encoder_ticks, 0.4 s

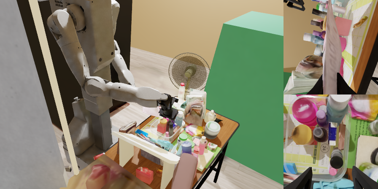R joints -32 -6 26 61 46 -15 81, 660 -13 200, -2 43 -90, 100 2 -1, 55. L joints -28 21 -20 -86 -65 -5 -30, 366 156 89, 94 -32 -12, -19 -21 -96, 17. Torso joints -151. Base. Camera 1167 -1053 1165, -47 68 -57, 82 57 0
1688,1979,2339,2737,2567,1879,2965,55,1734,2285,1818,1070,1306,1990,1704,17,-151,0,0,2048

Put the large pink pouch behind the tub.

1688,1979,2339,2737,2567,1879,2965,54,1693,2288,1870,991,1478,1912,1783,0,-151,0,0,2048
